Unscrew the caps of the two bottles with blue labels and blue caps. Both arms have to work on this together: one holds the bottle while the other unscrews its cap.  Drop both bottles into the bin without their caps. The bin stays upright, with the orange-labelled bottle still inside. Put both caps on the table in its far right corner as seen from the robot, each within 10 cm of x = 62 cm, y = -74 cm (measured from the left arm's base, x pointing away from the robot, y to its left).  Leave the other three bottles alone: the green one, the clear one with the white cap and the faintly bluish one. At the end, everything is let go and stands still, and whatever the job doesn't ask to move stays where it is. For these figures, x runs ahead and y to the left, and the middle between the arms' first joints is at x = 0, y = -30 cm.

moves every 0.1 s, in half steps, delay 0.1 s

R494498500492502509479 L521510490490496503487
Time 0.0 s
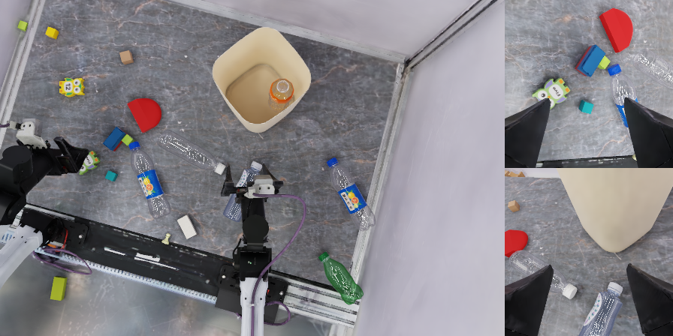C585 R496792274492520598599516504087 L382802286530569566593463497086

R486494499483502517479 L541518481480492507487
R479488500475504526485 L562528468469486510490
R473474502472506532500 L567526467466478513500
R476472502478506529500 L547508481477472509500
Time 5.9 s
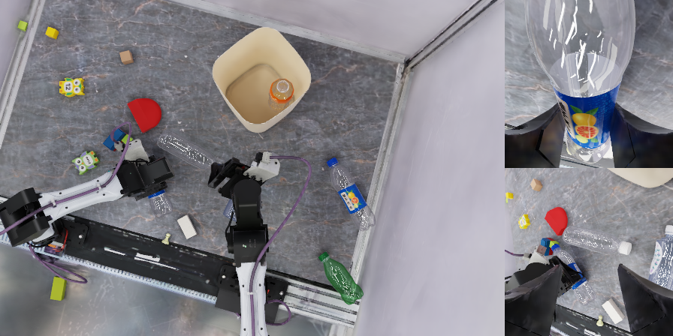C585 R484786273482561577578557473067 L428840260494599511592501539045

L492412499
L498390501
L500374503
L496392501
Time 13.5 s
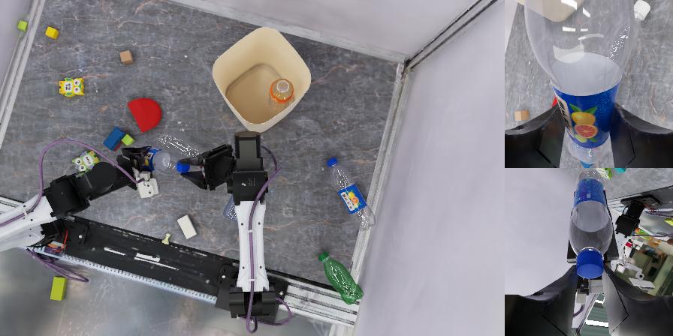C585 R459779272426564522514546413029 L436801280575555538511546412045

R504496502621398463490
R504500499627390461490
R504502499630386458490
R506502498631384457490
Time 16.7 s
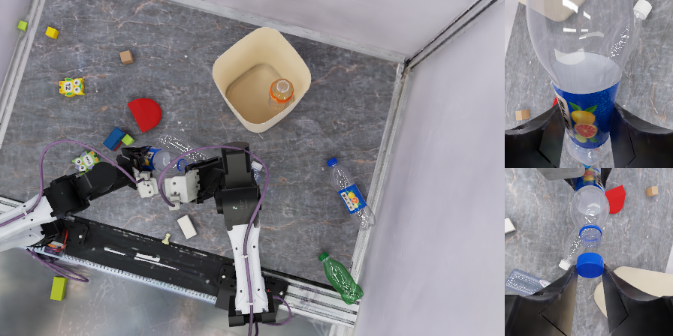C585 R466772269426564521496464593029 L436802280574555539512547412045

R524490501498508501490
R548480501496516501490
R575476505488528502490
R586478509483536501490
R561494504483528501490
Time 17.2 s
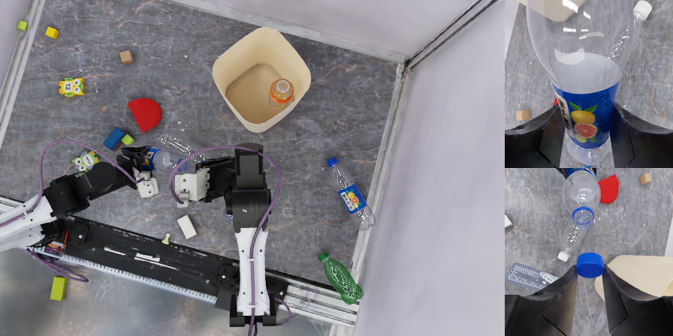C585 R473768270428564528505464593029 L436801280574554539512547412045

R560510506479530502490
R566516510476534502490
R564514514479532502490
R576516522477536501490
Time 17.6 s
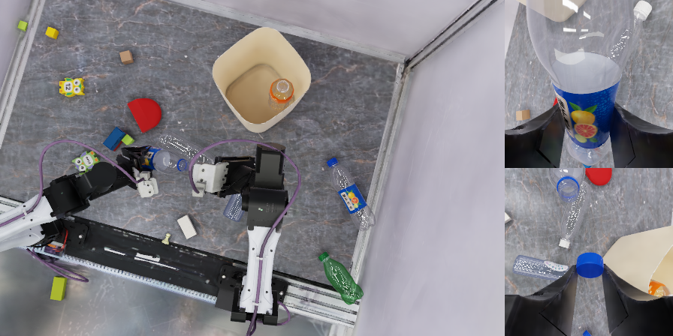C585 R483767272432565534519471594029 L436801280574554539512547412045

R578518521477538501490
R571516519479534500490
R581522521477538498490
R583524524477540498490
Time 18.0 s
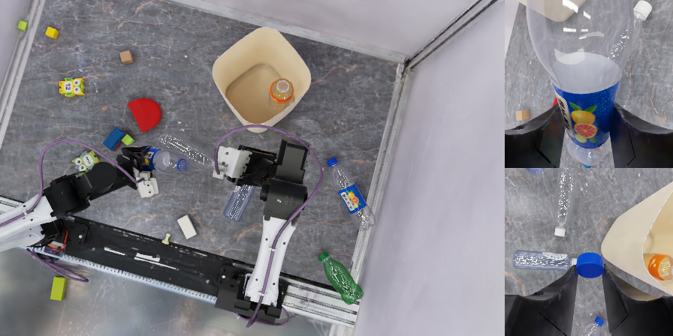C585 R494768276436566540535478591029 L436801280574554539512547412045

R579524522477538498490
R584526525477540498490 L514486507499498496490
R586528527476540497490 L529474515498498491490
R580526524479538497490 L534468518498498491490
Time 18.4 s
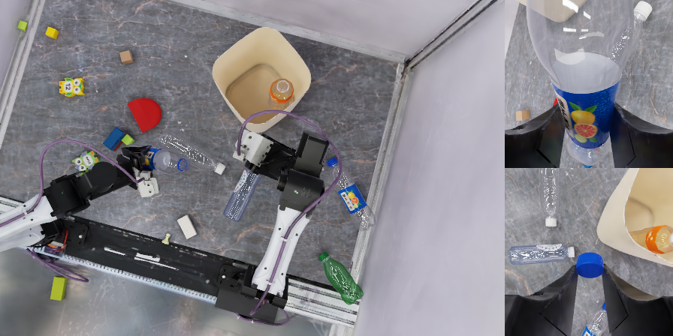C585 R505770281442568545550485586029 L437801281575554539512546412045

R583530527477540498490 L543458523497496487490
R586534527477542498490 L553448526497496484490
R580530526479540497490 L552448527496496483490
R581534528479542497490 L555444527496496483490
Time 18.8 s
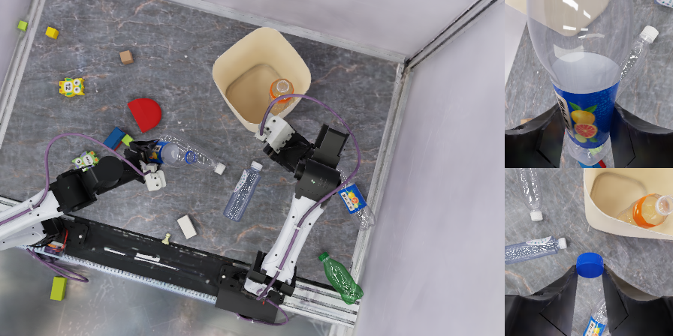C585 R517773286449571549563492577029 L444794284577550540517545412045

R584536531479544497490 L553444528494496481490
R579532528482540497490 L550446528494496481490
R584536531482544497490 L551442530494496481490
R587540531483546496490 L551442530493496480490
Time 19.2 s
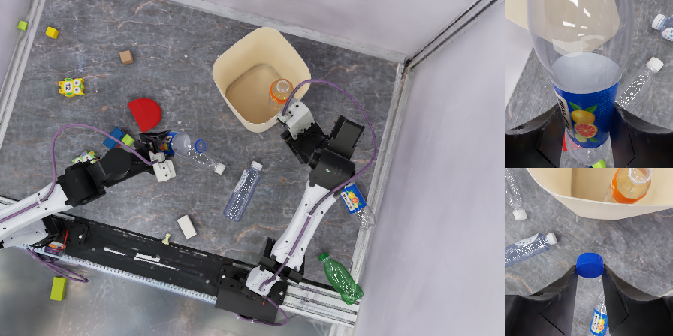C585 R527778291457574551576499566029 L453786289579545542523542412045

R578536531485542494490 L547444528494496481490
R581538534488544495490 L546442529493496480490
R582540535489546493490 L544440531493496480490
R578538531489544493490 L541442530494496481490
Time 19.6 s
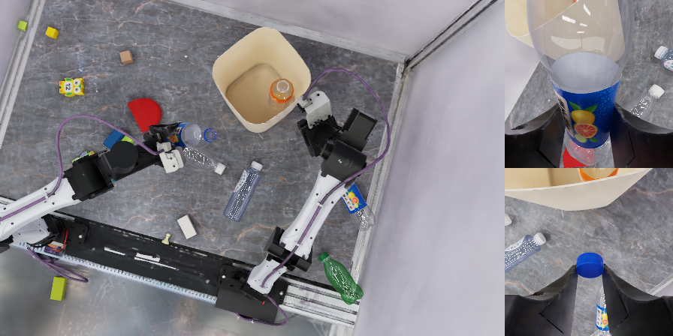C585 R536783295465578552586504552029 L461777293582538543529538412045

R582542532491546492490 L541440530493496480490
R585544535494548492490 L540440529492496481490
R578542533494546492490 L536446527492498481490
R581548534494548492490 L536442530492498481490
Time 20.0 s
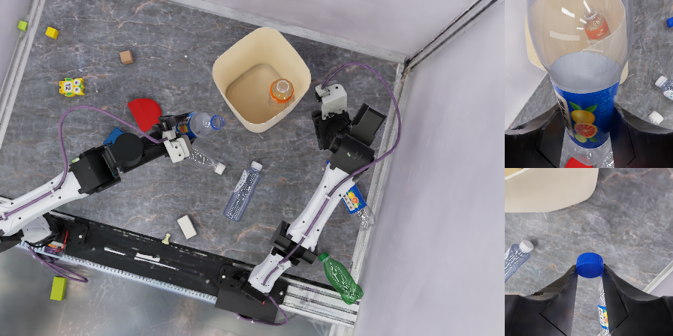C585 R545788298474580554593506535029 L469766297584529545535533412045

R582560532492550494490 L536442530492496481490
R577556532494546492490 L533444527492498481490
R580560529494548492490 L536442530493498480490
R580564529494550492490 L536444533490496479490
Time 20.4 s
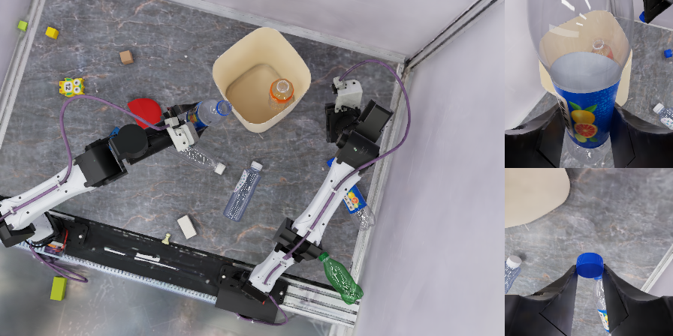C585 R553795302485582555598507517029 L476756301586521546540527413045

R574562526494548492490 L534448531492498481490
R574568526494550492490 L541450536492498478490
R576570525495552491490 L542456540492498478490
R570564524498548491490 L542462540493498480490
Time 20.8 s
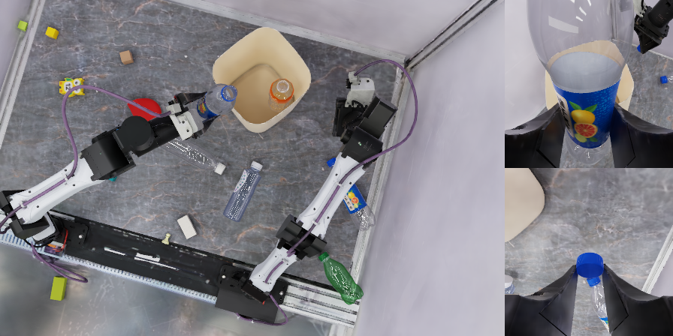C585 R560802305495584555600507499029 L483746306587512548545520413045

R573566524498550491490 L549472545492498478490
R576568528498552488490 L554480548492498475490
R570562524498550488490 L551484548492500475490
R570572524498554488490 L554508551492500475490
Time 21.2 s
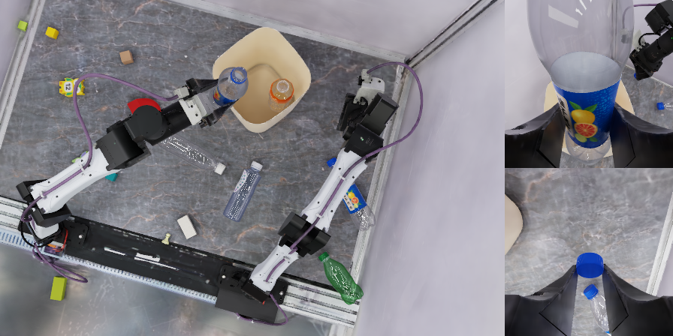C585 R567810308506585553598506481029 L492740312587502549548512413045

R569578526498558488490 L554524554494500474490
R558562522499548490490 L538518541496500477490
R553570528499542490490 L529530531500500482490
R547574534499534490490 L515536521504500486490
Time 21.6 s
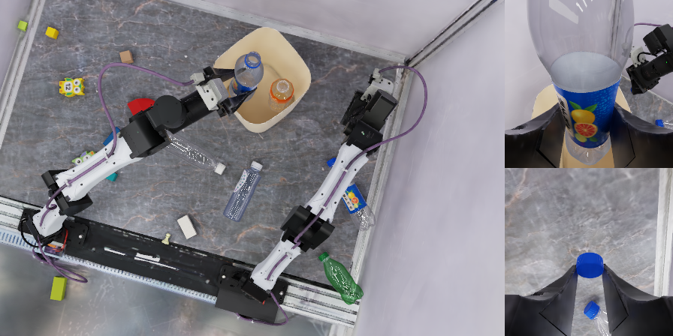C585 R573820311516585549592504462029 L501747318587498550550504413045

R544570536501530489490 L510536518505500488490
R541564539502524487490 L506536516505500490490
R534544540504518486490 L498510513507500489490
R531522542508512485490 L496498511508500488490
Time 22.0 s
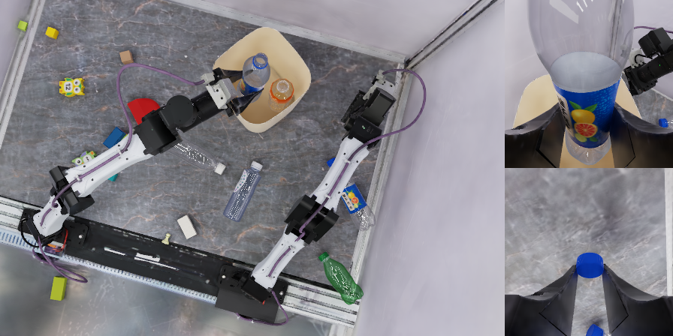C585 R576833313519588544588504453029 L504758320587497550550502413045

R528514542508510485490 L496504511506500492490
R521510534507508486490 L493504511505500493490
R517512530504508486490 L493506511503500495490
R514512525504508486490 L495514510
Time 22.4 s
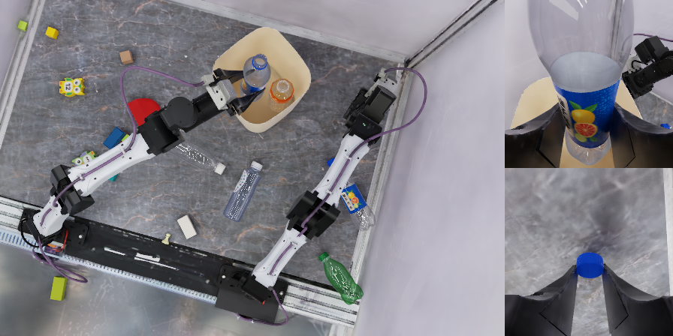C585 R579837316521587545587504451029 L505758321586494550550502413045

R512510524504508486490 L496518511
R512510524504508486490 L496522511
R511514519502508487490 L496520511
R510518515501508489490 L496524511
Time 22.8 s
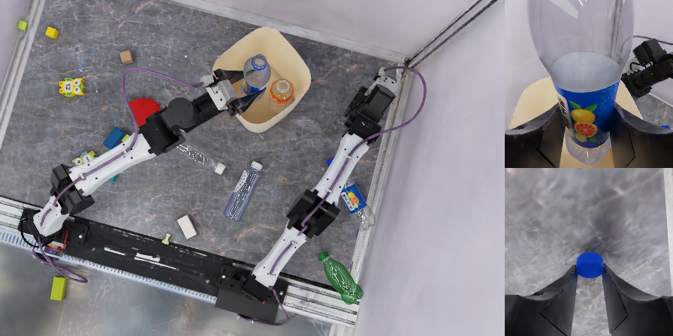C585 R579837317523585547587504451029 L505759321586492550550502413045

R509522513499508490490 L493524511
R506522510498508491520 L493522511501500502538
R506522508498508491520 L493522511501500502538
R506518508498508491519 L493516511501500502536
